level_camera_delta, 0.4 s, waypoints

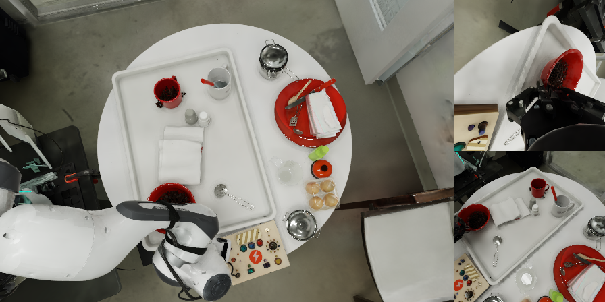R -138 985 -34, -34 87 36, -57 -49 66, 7. Camera 1032, 0 98 21, 100 0 0

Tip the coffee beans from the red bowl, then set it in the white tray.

R503499505502506499493
